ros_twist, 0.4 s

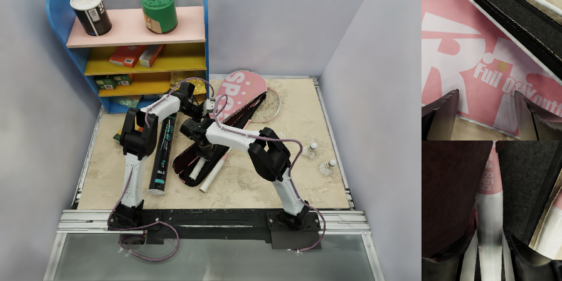R 268 40 32, 27 -9 -96, -46 -89 -5, 25. L 425 25 48, -3 -79 -62, -100 1 3, 60. Camera -166 10 954, 49 0 -87, 1 -100 0

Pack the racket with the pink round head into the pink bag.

right_twist: {linear: {x: 0.000, y: -0.001, z: -0.001}, angular: {x: 0.00, y: 0.00, z: 0.00}}
right_gripper: {position: 0.000}
left_twist: {linear: {x: 0.000, y: 0.000, z: 0.000}, angular: {x: 0.00, y: 0.00, z: 0.00}}
left_gripper: {position: 0.060}
